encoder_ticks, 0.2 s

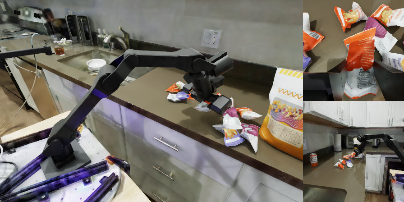R joints -31 134 128 -54 -11 -18, 506 -265 66, 51 -8 -86, -18 -98 -1, 39. Camera -24 -485 442, 57 60 -56, 72 -69 1
1695,3577,3505,1428,1919,1846,39

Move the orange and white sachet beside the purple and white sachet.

1751,3460,3350,1488,2000,1991,28
